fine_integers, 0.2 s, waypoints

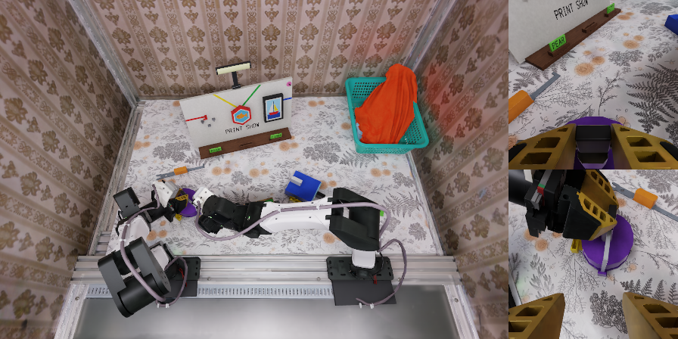R 150 181 121, 38 66 -64, 84 -53 -5, 43. L 230 272 84, 68 -61 -41, -67 -75 0, 24. Camera -165 4 949, 49 2 -87, 0 -100 -3
15004,18141,12112,-22055,-11815,-9870,4320,22970,27236,8408,21988,-8416,14255,2399

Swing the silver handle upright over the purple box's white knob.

14976,18113,12058,-22070,-11747,-9880,4432,22947,27236,8399,22177,-8333,14181,1202
